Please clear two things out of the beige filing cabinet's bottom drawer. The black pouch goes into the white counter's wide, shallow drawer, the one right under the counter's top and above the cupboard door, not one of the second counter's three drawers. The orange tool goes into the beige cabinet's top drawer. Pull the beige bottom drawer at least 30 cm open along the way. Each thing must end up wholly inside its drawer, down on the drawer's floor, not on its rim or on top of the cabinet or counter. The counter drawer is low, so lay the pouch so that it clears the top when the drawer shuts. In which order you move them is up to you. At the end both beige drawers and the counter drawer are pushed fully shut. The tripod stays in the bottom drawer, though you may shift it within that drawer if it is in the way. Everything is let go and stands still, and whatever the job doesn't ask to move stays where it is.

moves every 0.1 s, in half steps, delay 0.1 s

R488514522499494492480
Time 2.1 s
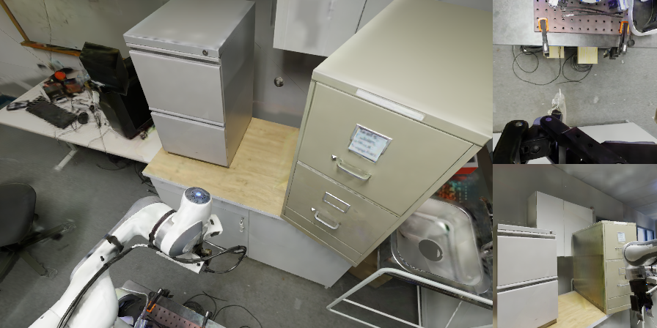C551 R447726321479596484408486538082e399649232

R476528546501486484480
R464542567502480478482
R470538554500484480491
R472540554500484478500
R477540559500482476500
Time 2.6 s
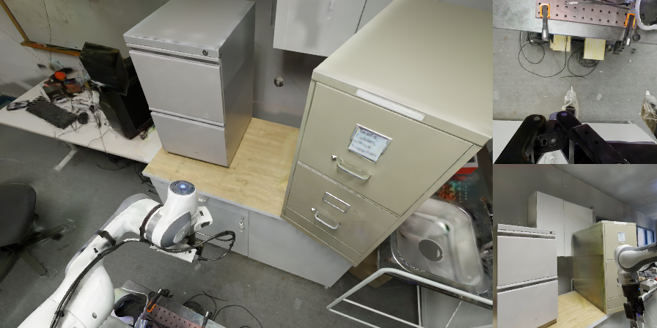C551 R442731329488598483405493529062e400648234

R474544569503480474500
R468548576503478472500
R468552578503478470500
R470550576503478470500
R470550576503476470500
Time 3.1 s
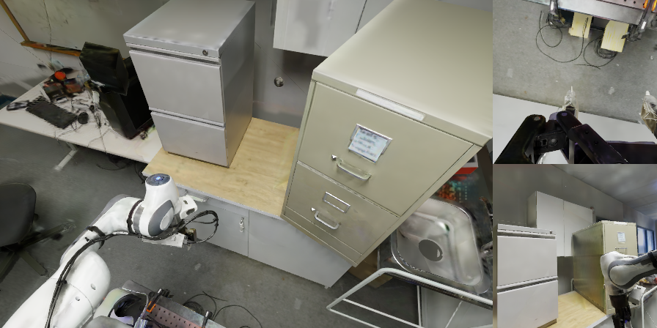C551 R435739341506598483402508516062e401646240

R470550578503476470500
R473548574503478472500
R470548576503476472500
R472548580505476472500
R472542578504478474500
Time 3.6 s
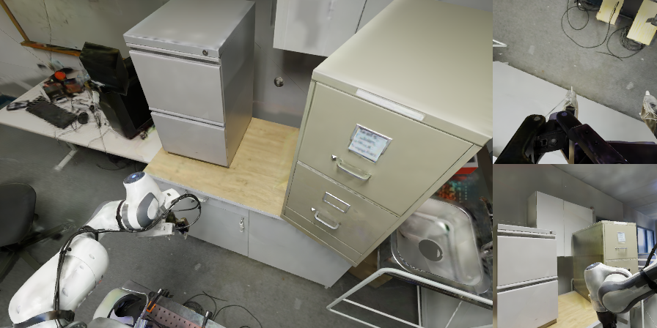C551 R429748354525596487403526500062e402644250

R471542582506476475500
R470544588506474475500
R473540583506478477500
R471544584506476477500
R470546588506474475500
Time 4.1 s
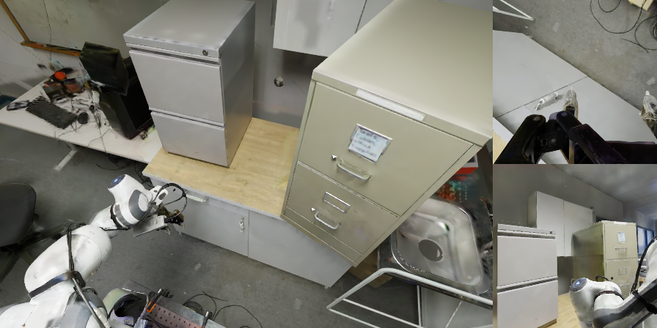C551 R424756366543590495410542485062e403644263

R474540581506478479500
R471544582508476477500
R472546589508474475500
R474540577508476479500
R474546579510474479500
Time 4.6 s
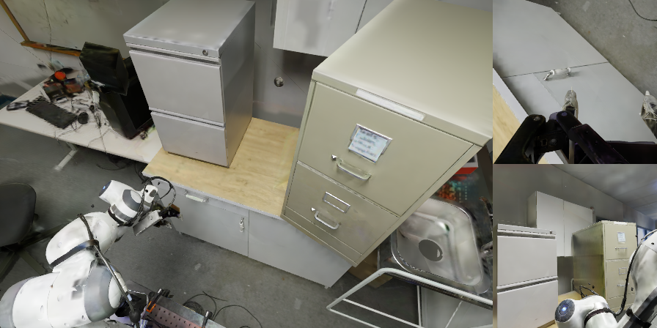C551 R420764379557582506422557473062e406645277

R475548585510472477500
R480536570509478481500
R479542572509476481500
R483544576510472475500
R488548583513466472500
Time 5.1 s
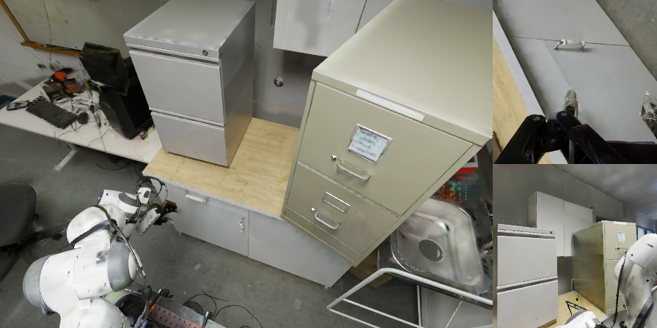C551 R416773390565573521436568463062e408650291

R489554583514464468500
R493556584516464468500
R495556586516464468500
R501554589516466468500
R506554592515468470500
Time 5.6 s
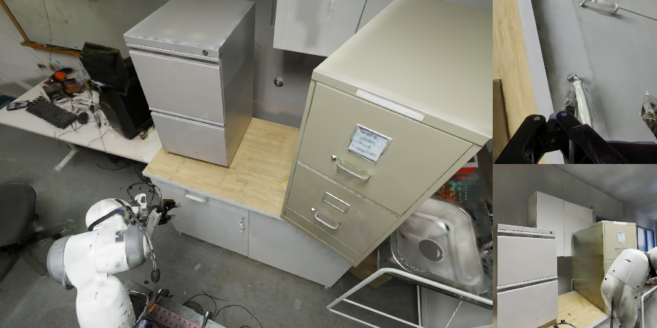C551 R415783403569558544461581455062e409657305

R508546581512476476500
R520544581512480480500
R530542582509484483500
R537538582509486485500
R531528566508490489500
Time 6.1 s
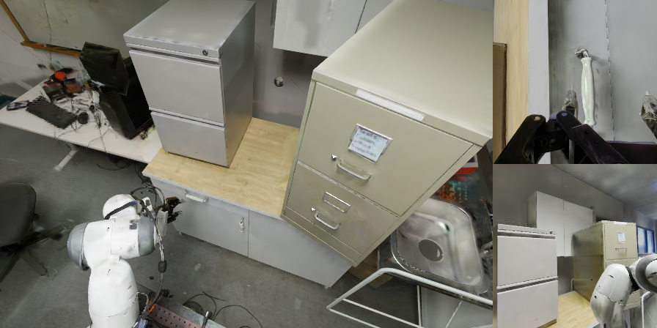C551 R418793416567546558479587455062e410667317

R528524558507494493500
R526518549507498495500
R527514545507500497500
R525512541
R522510536
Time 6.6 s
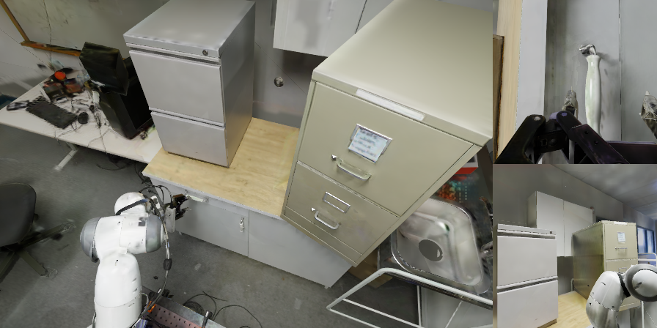C551 R423798424567543560484588456062e411673323

R519508532
R516508527
R516506525
R516506525
R516508525
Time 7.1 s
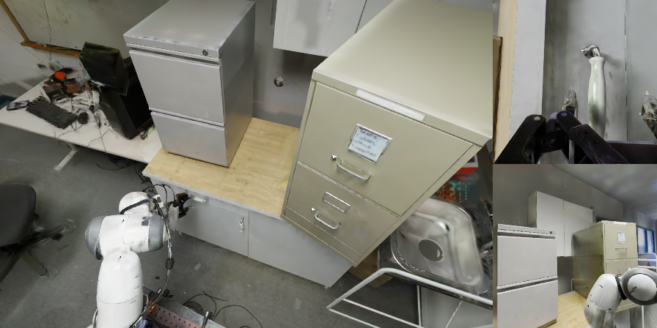C551 R426800428568541561485589457062e412676325

R513506520
R507504517
R503502515
R502500513
R502500513
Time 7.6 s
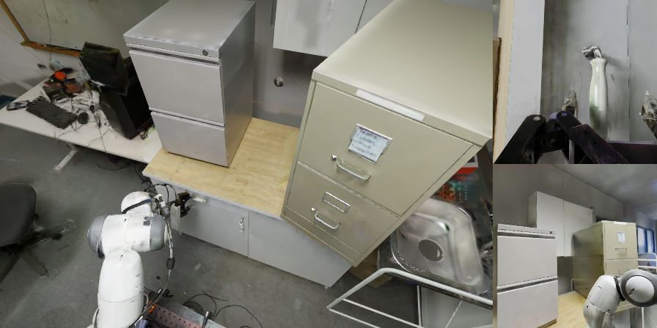C551 R428801429568541560485589457062e412678326

R502500511
R503500509
R503500507
R501500504
R500502502
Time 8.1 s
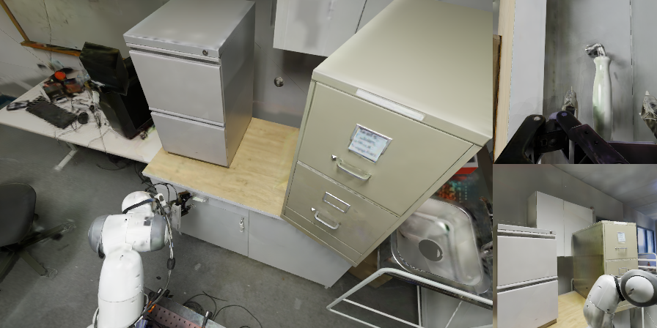C551 R428801430567541561485589457062e413678326

hold
hold
hold
hold
hold
R505494505500498500460
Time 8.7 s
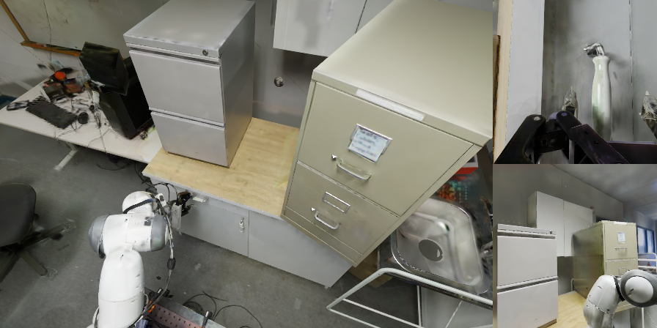C551 R428801431567541561484589457062e413678326

R508492510500498498460
R511492508500498500460
R508494503498500500460
R506496501498500500460
R502496498498500500467
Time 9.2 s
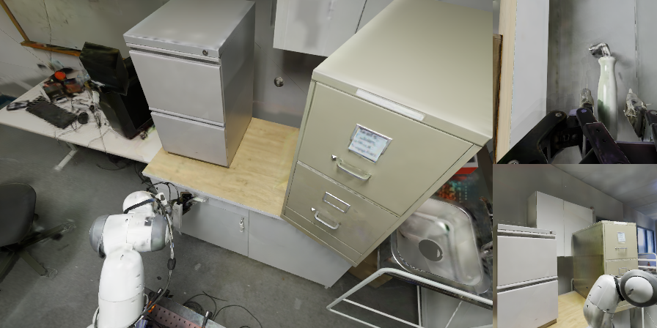C551 R429800432567541562484589458029e413678326

R497498485498500500476
R491498470498500500484
R482498442498500500488
R472498414498500500488
R472498414498500500488
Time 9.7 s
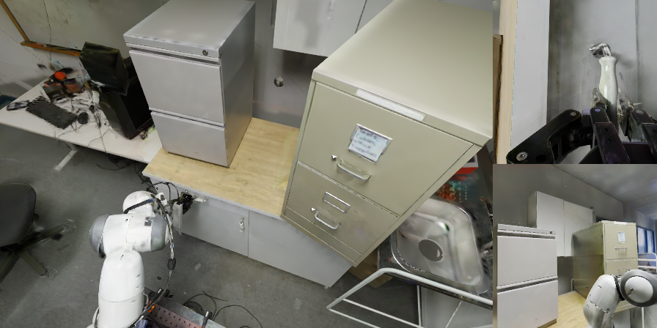C551 R429800431567541562484589458012e413678326

R466498395
R462498382
R457498373
R455498364
R454498358
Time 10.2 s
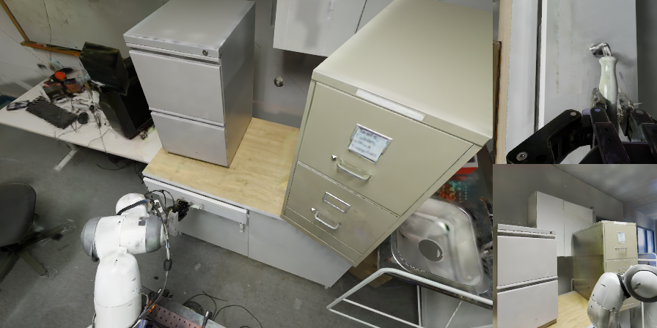C551 R425800420566541563484589458012e411673322

R452498356
R462498382
R462496382
R460496379
R458496371
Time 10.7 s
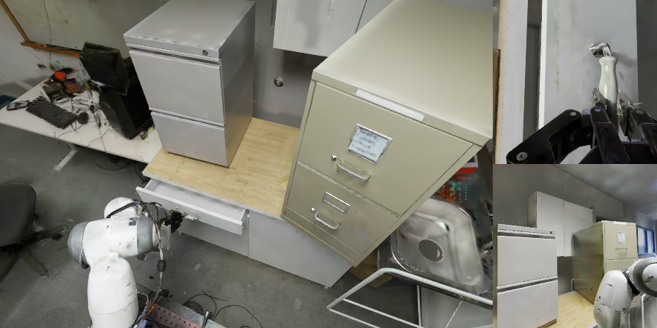C551 R419800404566541563484590458012e408668317

R464496390
R463496386
R461496384
R460496379
R464496392
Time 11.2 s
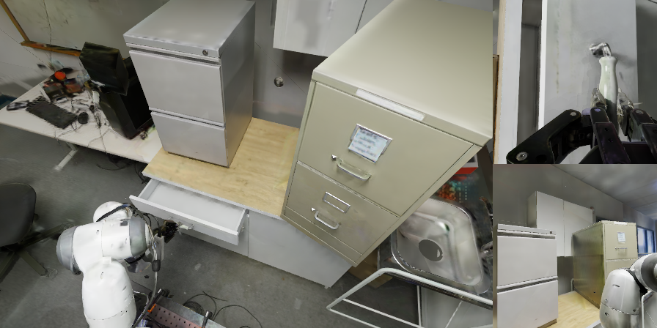C551 R414800391566541563484589458012e405664314

R467496399
R471496410
R474496416
R475496423
R478496429
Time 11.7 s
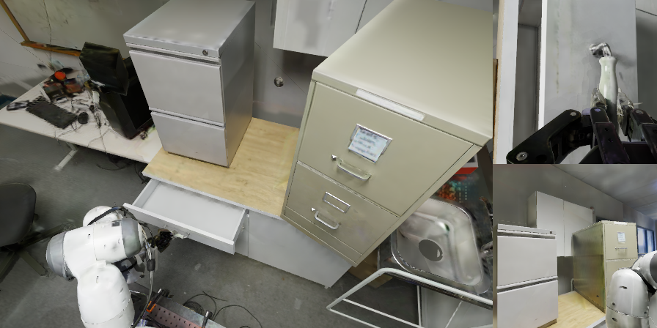C551 R411800380566541562484589458012e402662311

R481496436
R482496440
R483496444
R483496444
R483496444
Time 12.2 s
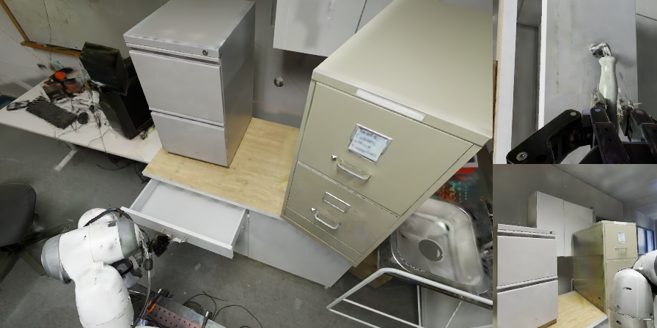C551 R409800375566541562484589458012e400661309

R485496449
R486496455
R489496459
R490496464
R490496464
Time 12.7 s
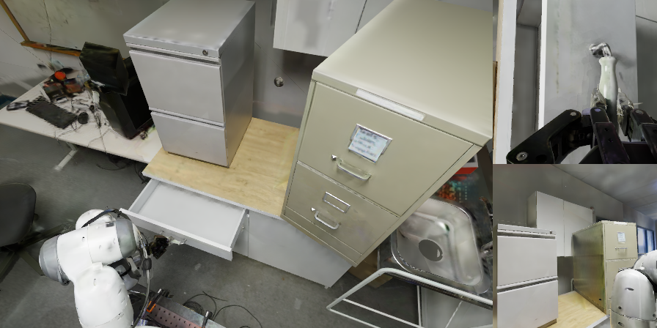C551 R408800373566541562484589458012e400661309

R490496464
R491496468
R493496472
R496496479
R498496487
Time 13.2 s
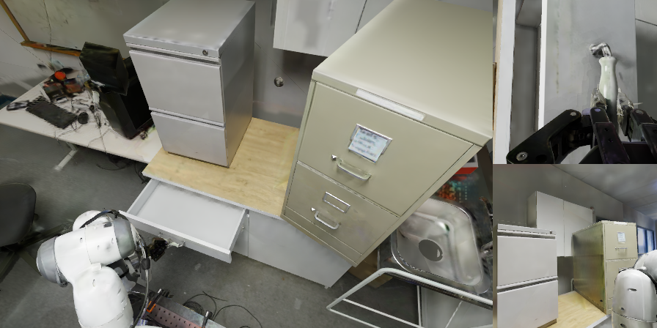C551 R407800369567542562484589457012e399660308

R501496496
R504496503
R505496505
R505496505
R505496505
R505496505
R505496505
R505496505
R505496505
R505496505
R484482487500500498530
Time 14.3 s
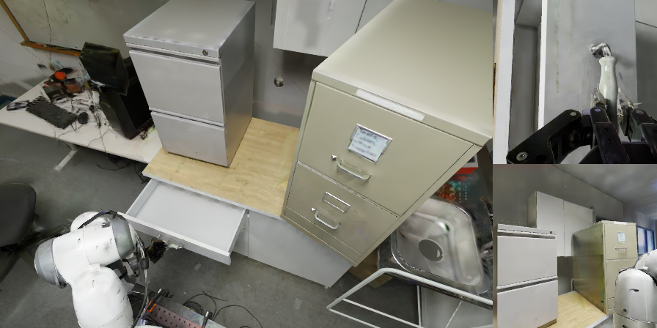C551 R406800367567542562484589457012e398660307

R465470469500500498530
R461468465500500498530
R461444457503508507521
R470424450503518515513
R497416461504528525505
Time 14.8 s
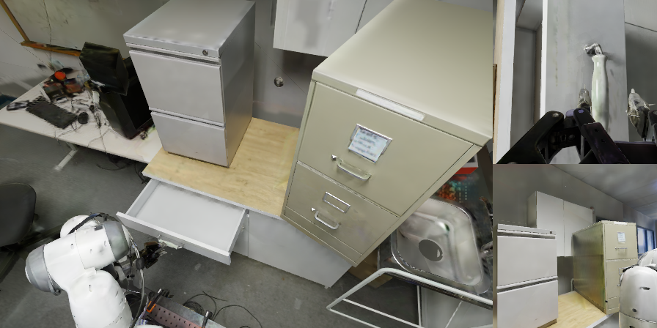C551 R401797361568543559482588457040e397657302

R516416476504532533500
R540420491505536539500
R555428499505538541500
R542448503505526531500
R526468504503514519500
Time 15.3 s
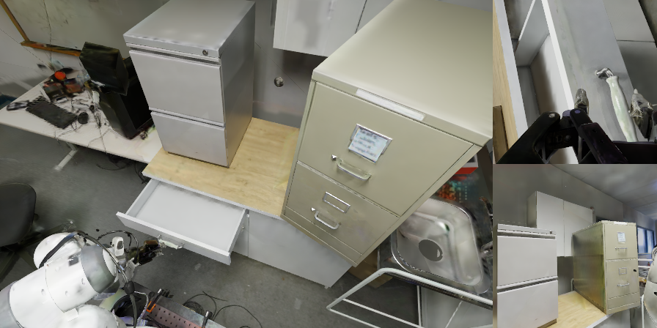C551 R405784356571555544457584466043e399647281

R508486503502506511500
R500500502499502508500
R495506503499500508500
R495506505499500508500
R497502508
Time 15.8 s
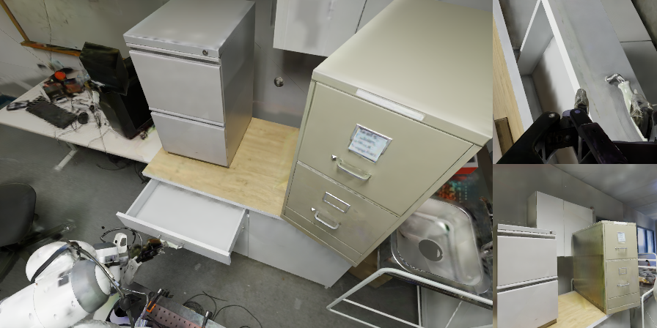C551 R407781356570557543452582469043e400645273

R501500506
R501498506
R499498504
hold
hold
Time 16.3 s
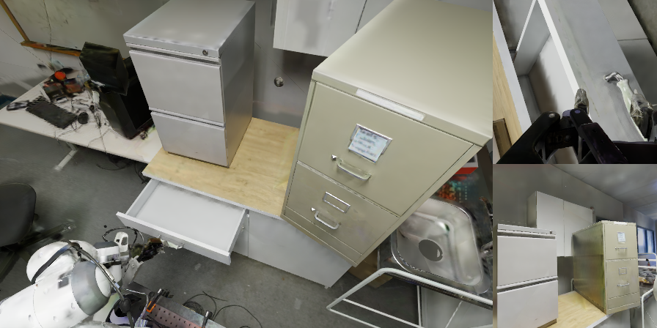C551 R408781356569559542450581469043e400645272

hold
R516484501500512510500
R535468500500524520500
R555450499503534529500
R567438498506538534500
R579432491508540534500
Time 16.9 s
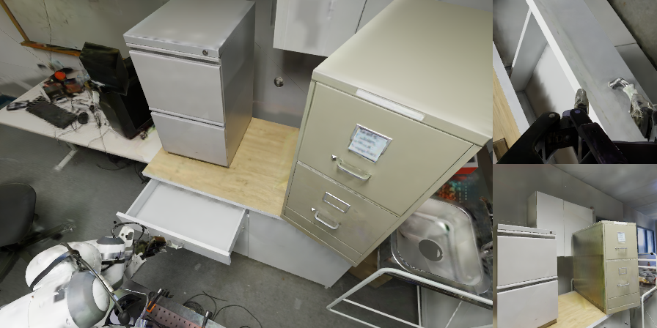C551 R412778357567567533438575476043e401644266

R586432483511540532500
R594434474511542530500
R601436471511542530500
R597444468511538528500
R591450469510536524500
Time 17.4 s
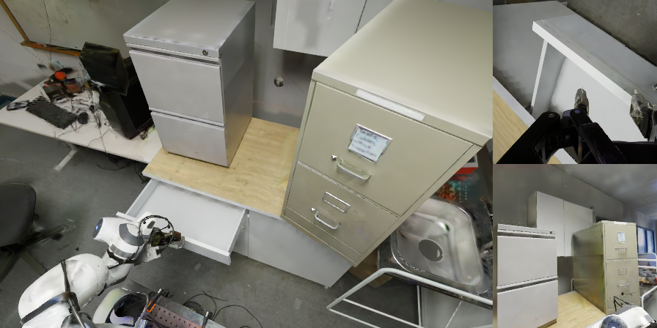C551 R429765356558579520420560500043e404644248

R579460469509532520500
R574466470507530519500
R576468473507530519500
R580468473505530519500
R581464476505530517500
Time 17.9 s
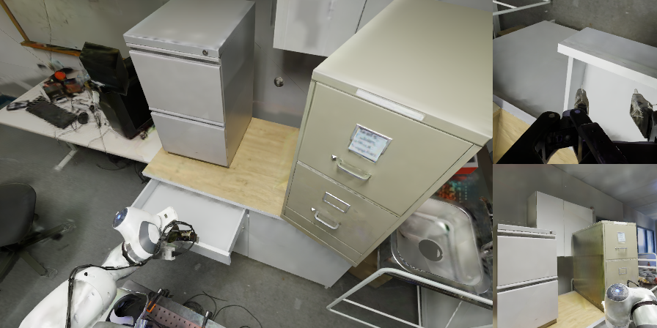C551 R445755353550585515414546522043e405646238

R583464478505530517500
R585464476503532515500
R562476480500524512500
R563478478498524512500
R565476475498526512500
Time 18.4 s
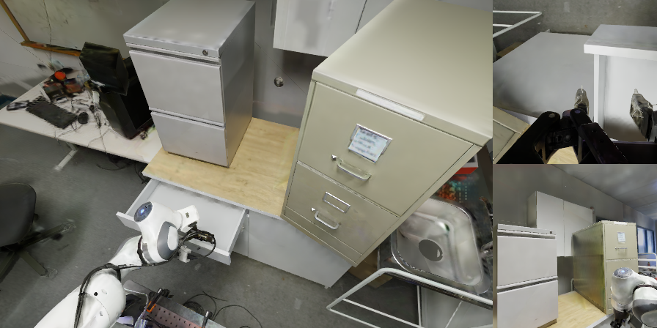C551 R460747351543589515415534539043e405648234

R576472473498530514500
R563478475496526511500
R565478475496526511500
R567478475496526513500
R578476473495530515500
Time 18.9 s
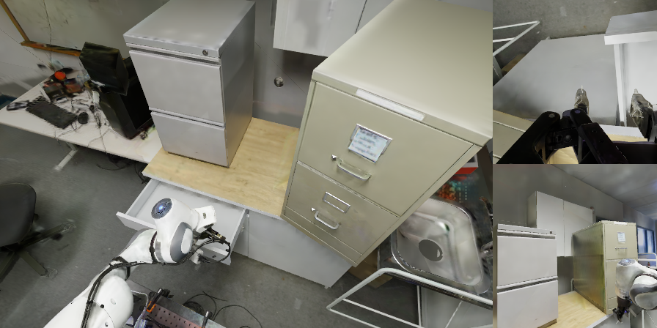C551 R472740349538591515419525553043e406648233

R565484477494524513500
R568486481493526515500
R570488484495526515500
R580484484495530517500
R566492485493524515500
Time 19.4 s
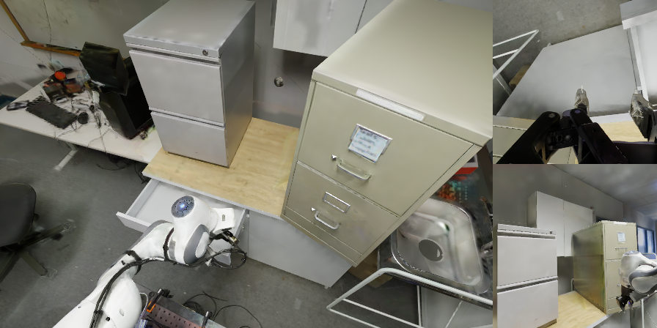C551 R486733346533593515427515566043e407647234

R568492485493524517500
R569492486495526517500
R580486486497530520500
R561494488495524517500
R563494489495524517500
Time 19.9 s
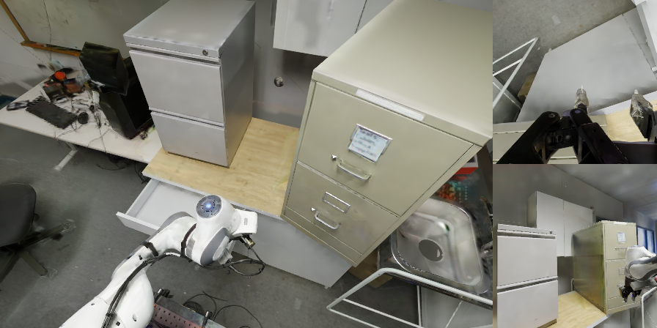C551 R500726343528595517437505578043e410646238

R566494491497526520500
R575490491498528522500
R583488490502530523500
R587488491504530525500
R578492493502528523500
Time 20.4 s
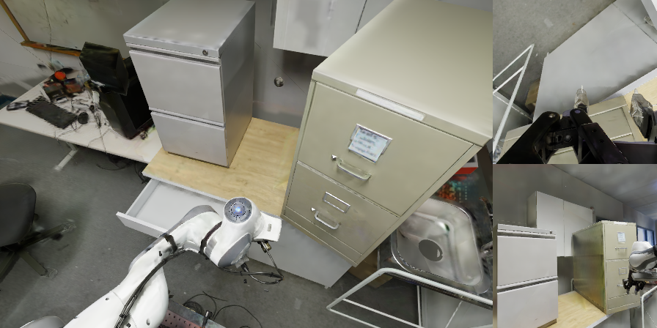C551 R514720341522595522451491587043e414645243

R580494496504528525500
R579494500506528525500
R569498502504526525500
R573500503506526525500
R574500505509528528500
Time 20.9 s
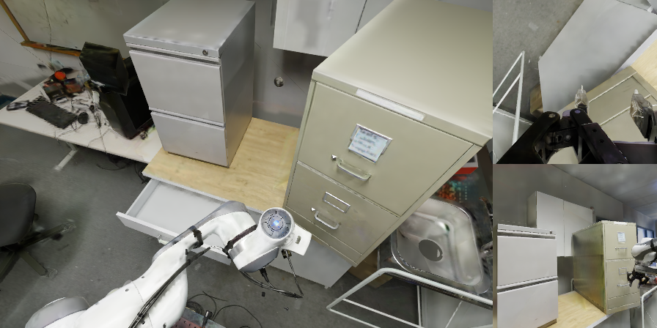C551 R529713338516594531469475592043e420645251

R557506508506522523500
R561508509508522524500
R563508513514524527500
R566510516519528530500
R569512514523528530500
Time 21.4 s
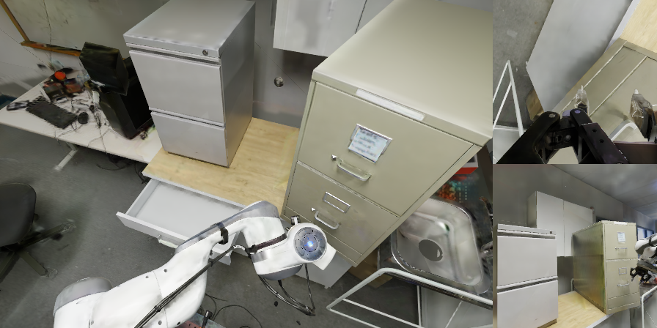C551 R543709337512589544489457590043e425645259

R564518517525528529500
R559522521527526529500
R554526526529526529500
R554528530529524529500
R555532536529524529500
